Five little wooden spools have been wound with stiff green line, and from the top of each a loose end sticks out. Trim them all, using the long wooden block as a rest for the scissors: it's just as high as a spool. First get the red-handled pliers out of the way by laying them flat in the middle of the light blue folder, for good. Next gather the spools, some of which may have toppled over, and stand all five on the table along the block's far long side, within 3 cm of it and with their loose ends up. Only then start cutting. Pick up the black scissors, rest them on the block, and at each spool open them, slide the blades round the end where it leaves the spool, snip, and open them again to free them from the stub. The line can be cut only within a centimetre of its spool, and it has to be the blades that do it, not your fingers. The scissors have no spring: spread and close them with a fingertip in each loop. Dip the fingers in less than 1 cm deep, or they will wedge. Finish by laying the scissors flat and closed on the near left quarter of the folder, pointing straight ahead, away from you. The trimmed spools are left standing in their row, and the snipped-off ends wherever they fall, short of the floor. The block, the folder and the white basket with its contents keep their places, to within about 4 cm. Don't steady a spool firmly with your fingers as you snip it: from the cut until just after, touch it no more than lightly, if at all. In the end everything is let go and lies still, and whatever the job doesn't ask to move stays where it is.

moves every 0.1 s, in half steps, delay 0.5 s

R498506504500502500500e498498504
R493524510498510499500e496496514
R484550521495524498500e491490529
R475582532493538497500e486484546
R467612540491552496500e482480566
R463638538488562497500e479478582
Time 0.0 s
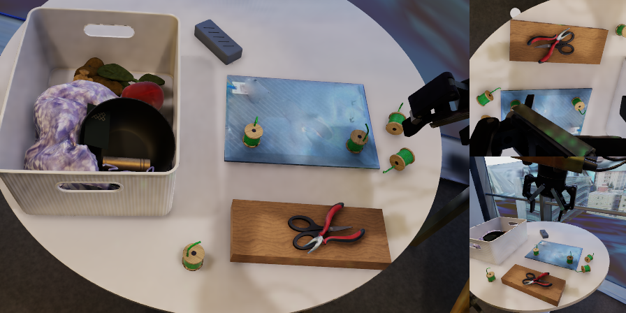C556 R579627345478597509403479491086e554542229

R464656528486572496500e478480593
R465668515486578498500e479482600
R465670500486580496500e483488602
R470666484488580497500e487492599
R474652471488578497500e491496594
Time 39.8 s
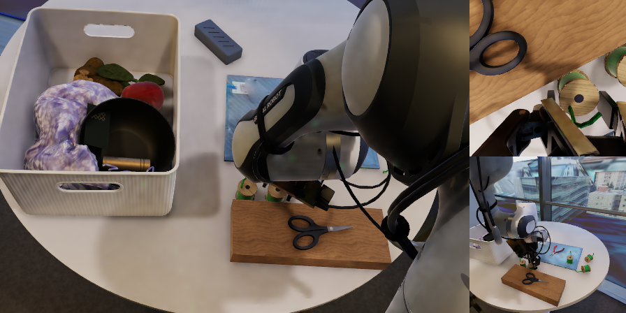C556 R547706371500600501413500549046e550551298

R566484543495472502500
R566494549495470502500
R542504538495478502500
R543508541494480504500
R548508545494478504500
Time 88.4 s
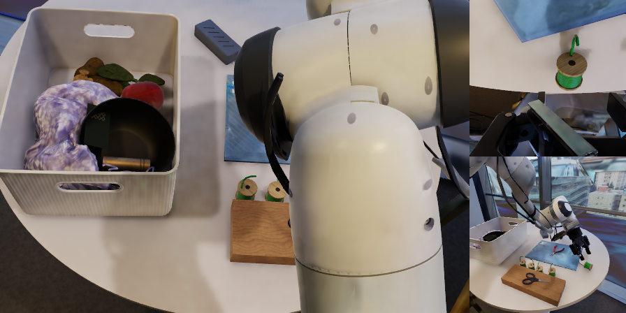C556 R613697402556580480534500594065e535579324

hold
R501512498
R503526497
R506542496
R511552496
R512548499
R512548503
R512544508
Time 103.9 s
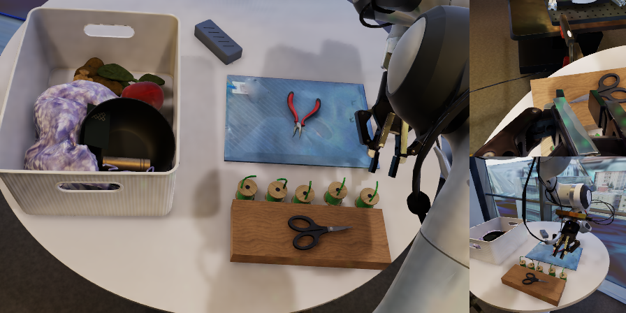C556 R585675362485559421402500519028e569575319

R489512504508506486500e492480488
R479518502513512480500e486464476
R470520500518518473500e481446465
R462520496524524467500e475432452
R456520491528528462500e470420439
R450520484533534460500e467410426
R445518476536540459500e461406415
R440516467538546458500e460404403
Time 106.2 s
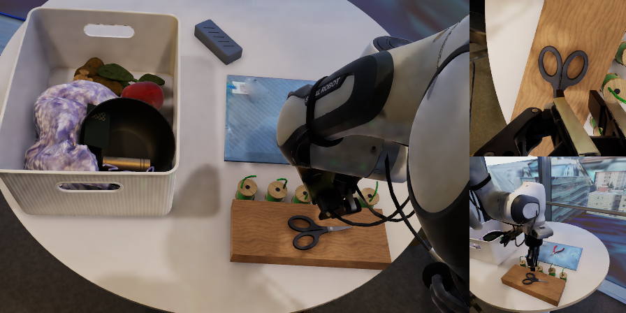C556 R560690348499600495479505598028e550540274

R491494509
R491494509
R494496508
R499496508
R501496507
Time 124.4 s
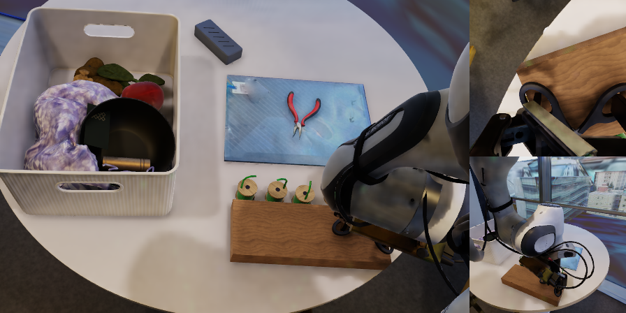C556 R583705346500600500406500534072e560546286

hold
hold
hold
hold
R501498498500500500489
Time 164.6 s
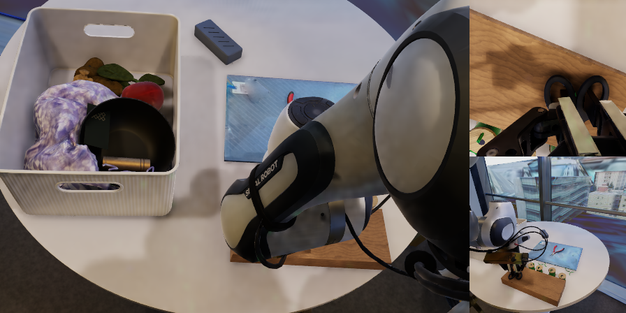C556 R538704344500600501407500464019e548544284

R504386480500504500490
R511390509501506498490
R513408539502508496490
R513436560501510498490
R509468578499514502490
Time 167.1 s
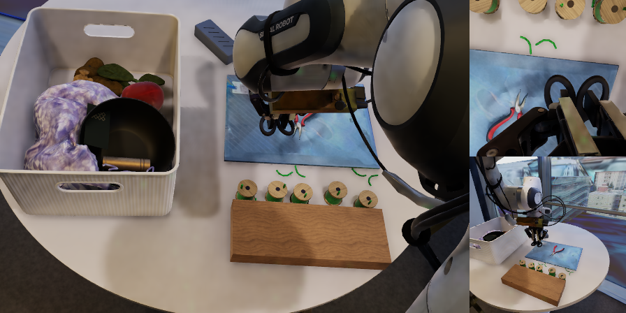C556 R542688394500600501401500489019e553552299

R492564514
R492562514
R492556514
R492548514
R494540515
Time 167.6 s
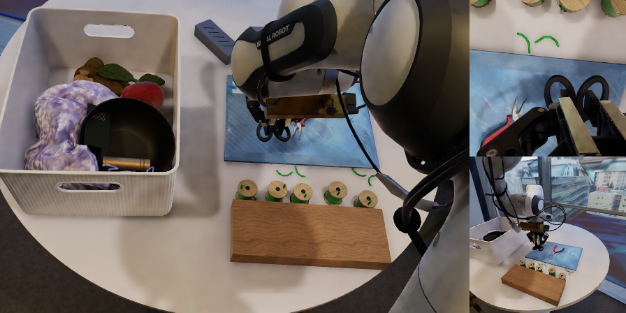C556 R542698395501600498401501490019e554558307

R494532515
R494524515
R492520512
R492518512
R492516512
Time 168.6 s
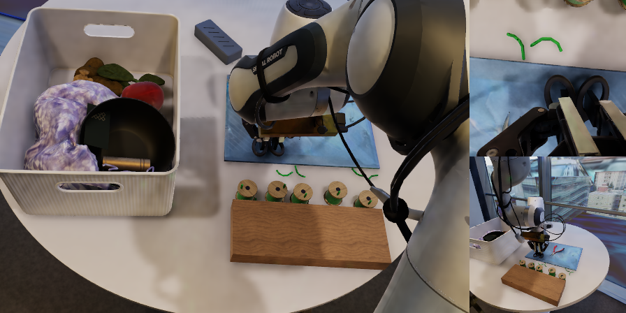C556 R542709396501600498401500490019e554563313

R494516513
R492512512
R492510512
R493508510
R493508510
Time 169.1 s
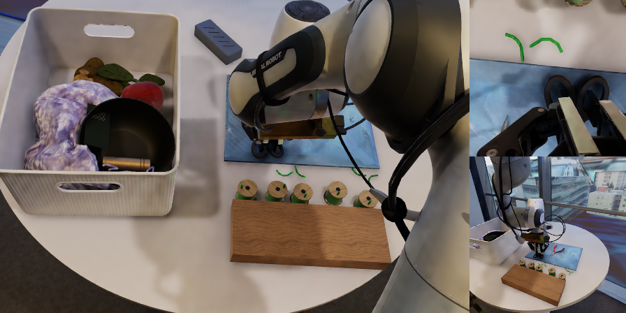C556 R542711396501600498401500490019e554564314

R495508506
R496506505
R499504502
hold
hold
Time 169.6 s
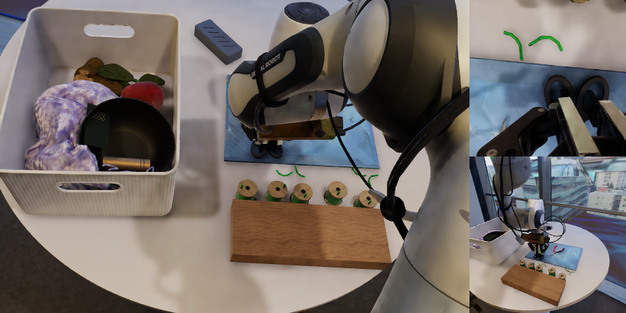C556 R542712396500600499401500490019e554565314

hold
R501502498500500500514
hold
hold
R501502498500500500496
R501500498500500500490
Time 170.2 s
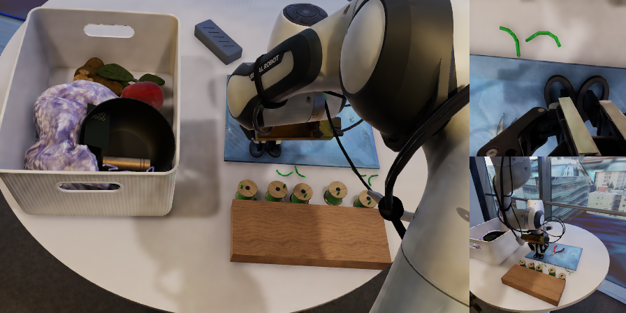C556 R541712397500600500401500490019e554565315

R501500498499500502492
R497502497
R498502495
R498502495
R498502495
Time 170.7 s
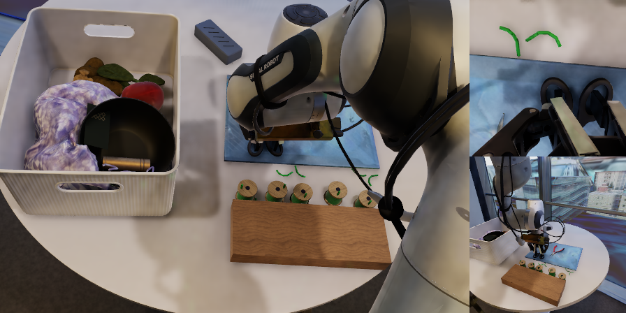C556 R542712397500600500400500490023e554565315

R498502495
R498502495
R498502495
R498502495
R497502497
R498496495
R499488493
R499482493
R500476491
R500456491
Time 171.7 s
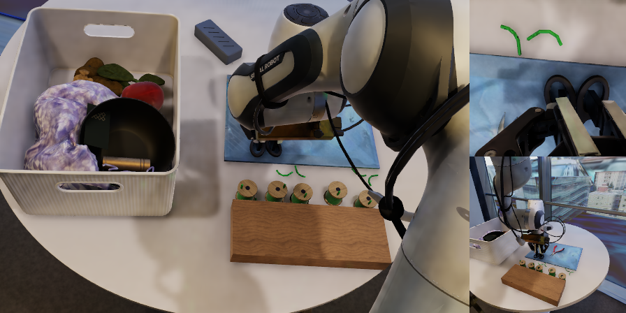C556 R542712398500600500400500490024e554565315

R500438491
R501402492
R503372493
R506362492
R506364487
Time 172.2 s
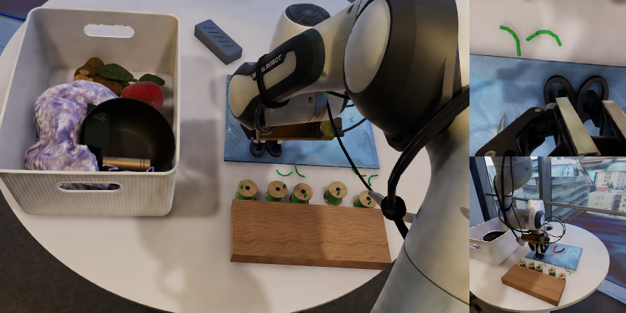C556 R541712397499600500400499491024e555564313

R507390484
R505414483
R505442483499498497540
R505460485499498497540
R504468486499498497540
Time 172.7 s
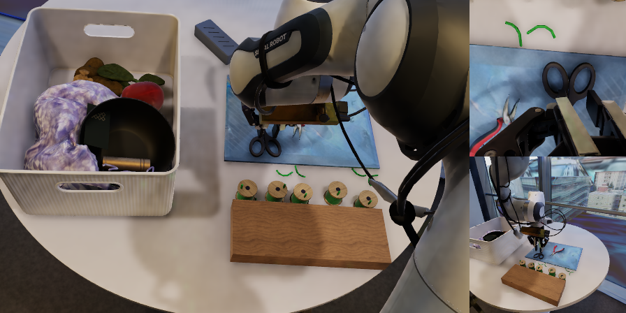C556 R541698399498600500400498491024e555560309

R503470488499500497540
R505468489499500497540
R504468491499500497536
R503470493499500497527
R501476494501500498519
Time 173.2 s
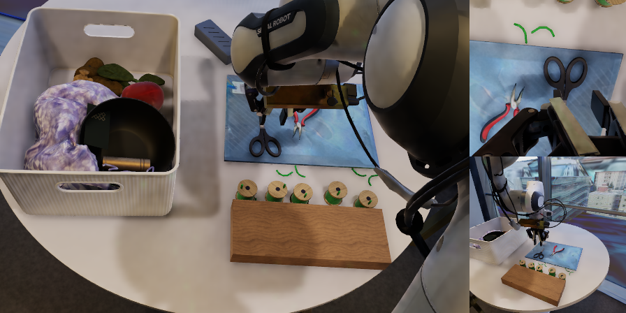C556 R541691398499600500400499490042e554555304

R500488496500498500511
R500498496
R499504497
R499506502
R500506504
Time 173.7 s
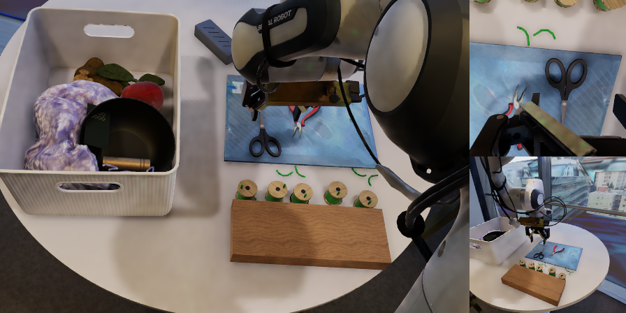C556 R541688397500600500400500490083e553554302

R499504506
R499504506
R499504506
R499504506
R499504506
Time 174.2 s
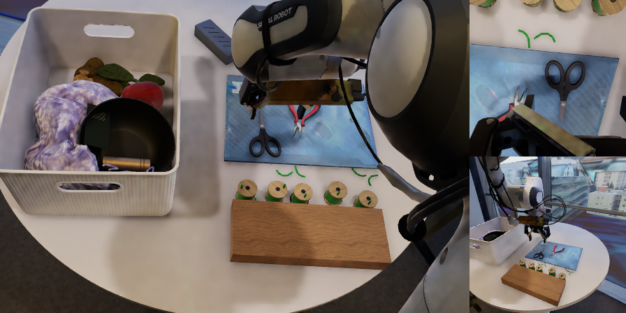C556 R541687396500600499401500489086e553553301

R499504506
R499504506
R499502506
R499502506
R500500504
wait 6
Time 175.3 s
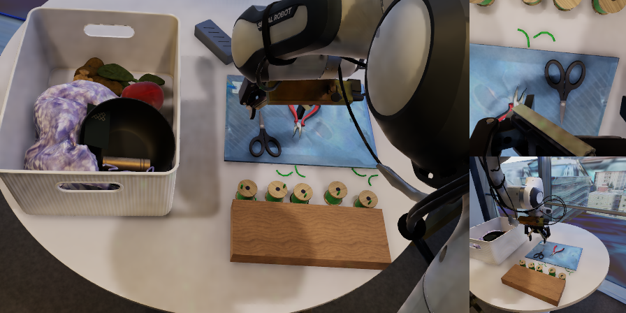C556 R541687396500600499401499490086e553553301

hold
hold
hold
hold
hold
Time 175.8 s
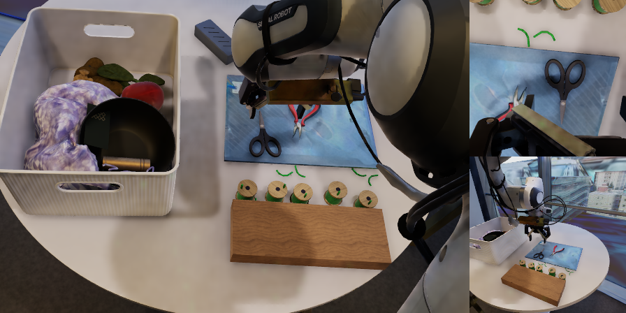C556 R541687396500600499401499490086e553553301

hold
hold
hold
hold
hold
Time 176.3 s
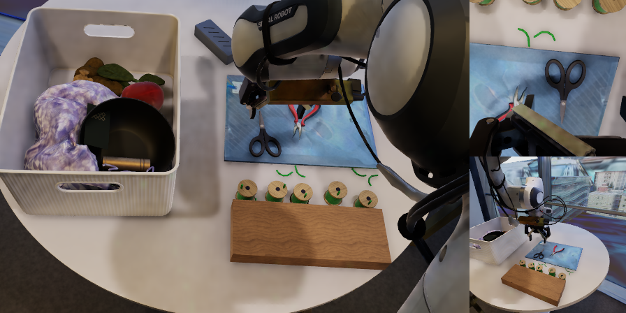C556 R541687396500600499401499490086e553553301

done
